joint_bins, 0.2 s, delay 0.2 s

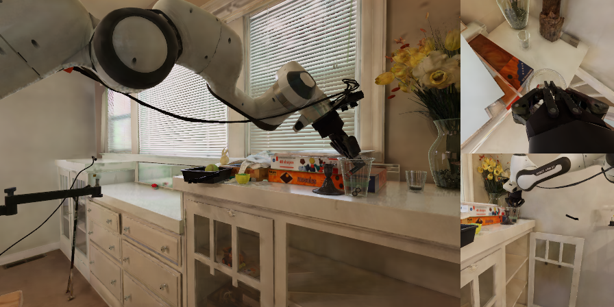R joints -11 53 10 -50 -39 128 -125, 881 -169 97, 41 -43 -81, -69 -72 3, 13. Camera 199 -448 152, 62 79 -4, 79 -62 -1

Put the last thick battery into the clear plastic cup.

128 127 128 127 128 128 128 0
